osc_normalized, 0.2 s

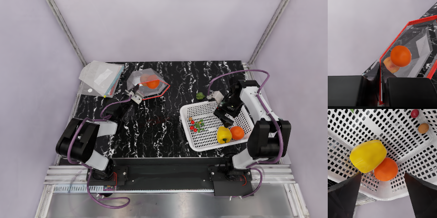R 247 -309 129, 2 15 -99, 83 -55 -7, 83. L 396 158 215, 83 -54 15, -36 -72 -59, 1. Camera -176 13 948, 51 1 -86, 0 -100 -1

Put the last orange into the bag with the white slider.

[-0.057, -0.218, -0.078, -0.146, 0.185, 0.123, -0.87, 0.000, 0.000, 0.000, 0.000, 0.000, 0.000, 1.00]
